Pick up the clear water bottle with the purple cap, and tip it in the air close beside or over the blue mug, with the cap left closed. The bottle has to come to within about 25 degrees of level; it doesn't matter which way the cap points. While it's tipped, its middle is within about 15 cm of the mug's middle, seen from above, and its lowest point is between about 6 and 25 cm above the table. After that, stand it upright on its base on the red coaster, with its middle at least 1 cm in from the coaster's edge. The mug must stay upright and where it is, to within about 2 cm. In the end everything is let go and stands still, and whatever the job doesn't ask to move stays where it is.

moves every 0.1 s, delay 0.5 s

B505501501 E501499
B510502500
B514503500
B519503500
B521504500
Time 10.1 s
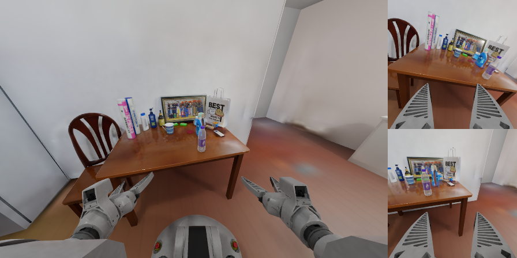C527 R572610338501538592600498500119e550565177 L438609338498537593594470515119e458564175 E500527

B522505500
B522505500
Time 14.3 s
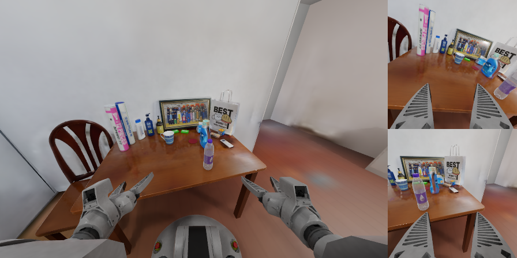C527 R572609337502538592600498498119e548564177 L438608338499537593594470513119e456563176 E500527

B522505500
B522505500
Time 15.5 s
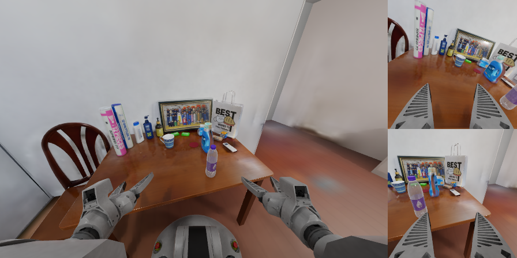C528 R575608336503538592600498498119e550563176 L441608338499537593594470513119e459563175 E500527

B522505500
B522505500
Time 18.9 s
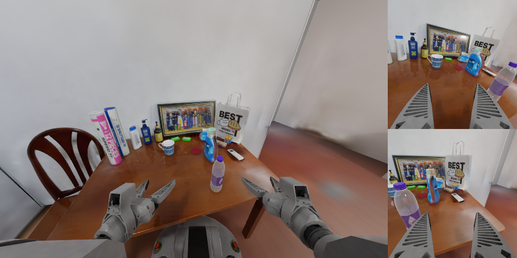C527 R571605334501538592600498500119e549560173 L465605331524534591596480482119e436555169 E500527

L538500495502513504500
L524500497502508502500
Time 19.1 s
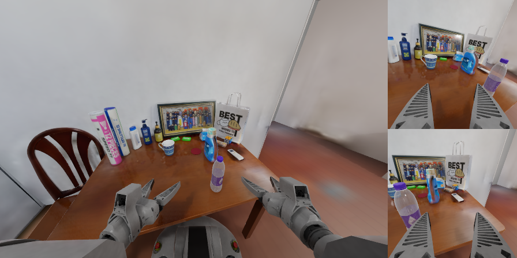C527 R571605334501538592600498500119e549560173 L473605330531533589595484473119e432556171 E500527

L524501497502509503500
L532501496502511504500
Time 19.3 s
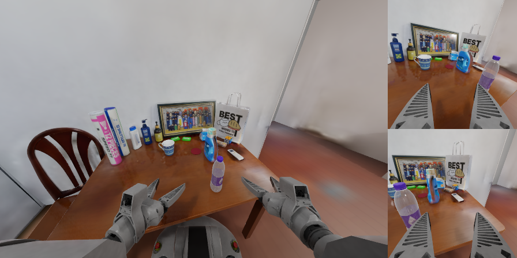C527 R571605334501538592600498500119e549560173 L477605329535533587594485468119e429557172 E500527

L538501496502513505500
L523500498501508503500
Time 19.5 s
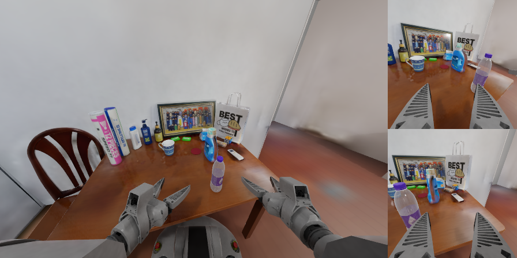C527 R571605334501538592600498500119e549560173 L485605328542533585591488460119e426559174 E500527

L522501503502507503500
L531503505502509503500
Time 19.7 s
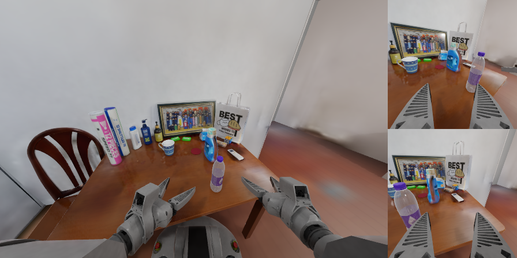C527 R571605334501538592600498500119e549560173 L488605328545533583589489456119e424560176 E500527

L534505507502510504500
L524503506502507503500
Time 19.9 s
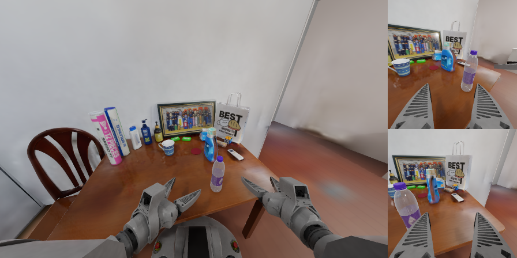C527 R571605334501538592600498500119e549560173 L496606326552533579585493447119e421564180 E500527

L517504510501503502500
L515506512501502501500
